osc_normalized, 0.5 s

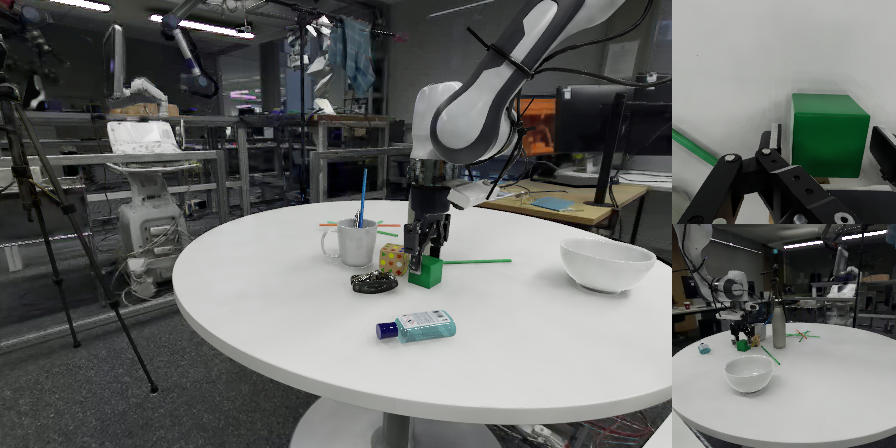R 550 105 37, -1 0 -100, -23 97 0, 70. Camera 80 622 305, 81 -52 -26, -54 -84 1

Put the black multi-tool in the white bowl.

[0.068, 0.251, 0.186, -0.004, -0.007, 0.468, -0.79]
